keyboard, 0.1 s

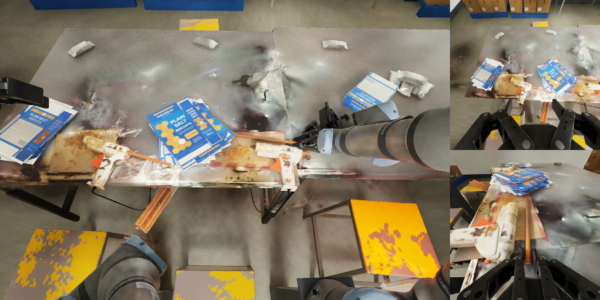R 291 730 473, -70 70 11, 15 0 99, 23. L -383 324 294, -1 87 49, 100 0 3, 88. Camera 744, 1 86 51, 100 -1 0

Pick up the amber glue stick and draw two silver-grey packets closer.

R> d1 r1 x22
